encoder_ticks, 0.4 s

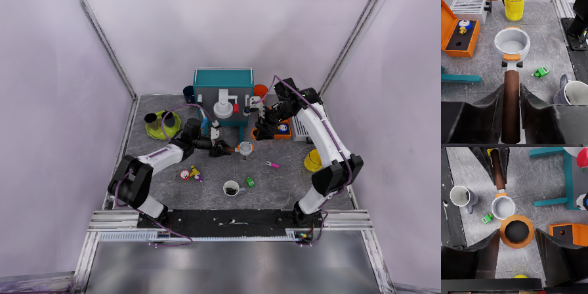R joints 18 96 105 -79 -38 -57, 295 -115 260, 6 68 -73, 99 -11 -3, 58. L joints -29 89 48 11 57 24, 268 3 158, 1 -97 -25, -100 -1 2, 22. Camera -171 29 951, 50 1 -87, 0 -100 -1
2253,3139,3247,1149,1612,1405,58,1723,3055,2600,2176,2702,2326,22

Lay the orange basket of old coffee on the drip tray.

2135,3152,3262,1135,1618,1380,18,1721,3054,2606,2171,2699,2324,0
